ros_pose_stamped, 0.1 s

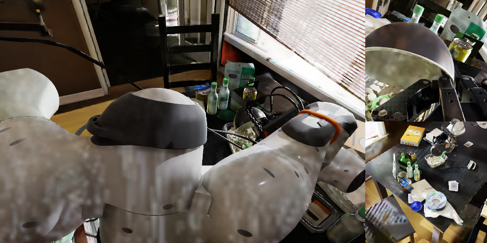R 692 -56 162, 25 94 -23, 90 -14 42, 9. Camera 163 -396 631, 38 66 -65, 85 -52 -2
pose: {position: {x: 0.6924, y: -0.0555, z: 0.1620}, orientation: {x: -0.500, y: -0.604, z: -0.563, w: 0.260}}
gripper: {position: 0.0089}

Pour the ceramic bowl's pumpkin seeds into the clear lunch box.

pose: {position: {x: 0.6936, y: -0.0496, z: 0.1697}, orientation: {x: -0.486, y: -0.584, z: -0.584, w: 0.286}}
gripper: {position: 0.0002}
